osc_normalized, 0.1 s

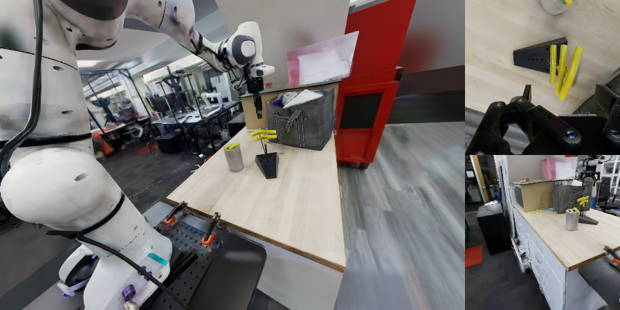R 643 -165 311, 3 2 -100, 91 41 4, 87. Camera -17 -419 503, 71 51 -47, 47 -86 -22

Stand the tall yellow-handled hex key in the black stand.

[0.000, 0.000, 0.000, 0.000, 0.000, 0.000, -1.00]
